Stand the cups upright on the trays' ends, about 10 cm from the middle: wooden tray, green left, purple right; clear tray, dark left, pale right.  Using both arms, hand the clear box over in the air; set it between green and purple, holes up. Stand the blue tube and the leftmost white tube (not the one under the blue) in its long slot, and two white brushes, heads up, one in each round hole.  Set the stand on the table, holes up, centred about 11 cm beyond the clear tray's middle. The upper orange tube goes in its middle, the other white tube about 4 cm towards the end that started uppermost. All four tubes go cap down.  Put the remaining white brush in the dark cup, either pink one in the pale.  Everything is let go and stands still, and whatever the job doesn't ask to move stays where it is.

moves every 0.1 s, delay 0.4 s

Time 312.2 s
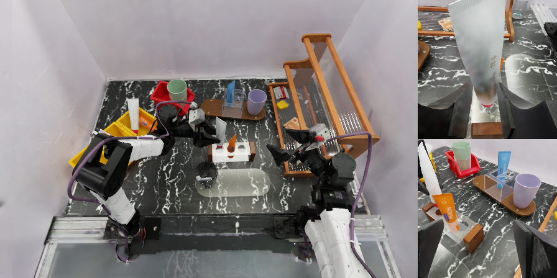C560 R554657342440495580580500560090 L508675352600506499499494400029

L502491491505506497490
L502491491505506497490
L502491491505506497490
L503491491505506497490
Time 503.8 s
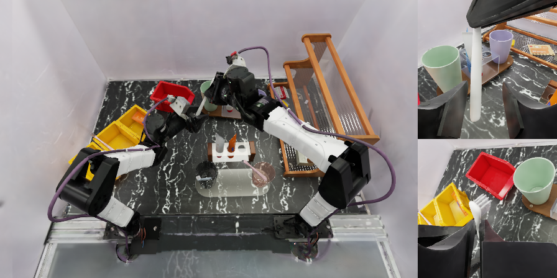C560 R496644382449532580582547533007 L493662373576491565565500424042

R515509499499500491494 L494502494
R528505505503499487494 L486502488
R535503508504499485494 L482501485
R540502511506498484494 L485490483501499501540
R539502510507496484494 L491482483501498502540
R533503506506495485494 L495484484500498503537
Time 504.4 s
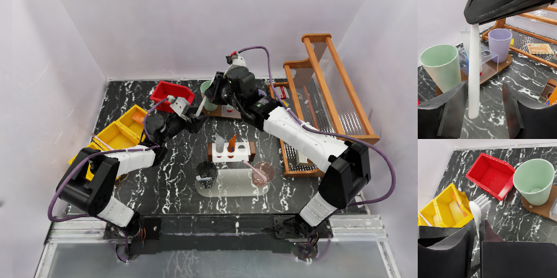C560 R500644385452531582584542533007 L491666371576494565565498424042

R532507509506495484494 L496492486497496504511
R531510511507494484494 L498500489495495506507
R527511510506494485494 L499504491494495506500
R525514511505494486494 L498503493496495506500
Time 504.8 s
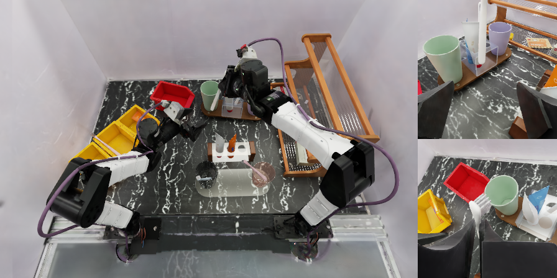C560 R511643392457529585589530535007 L488661367576493565565499424083

R520514510504494487494 L497500496497495505500
R514516508502494488494 L498498497499496504500
R508520505499495490494 L499496498500497503500
R502526505497496492494 L500493500502498502500
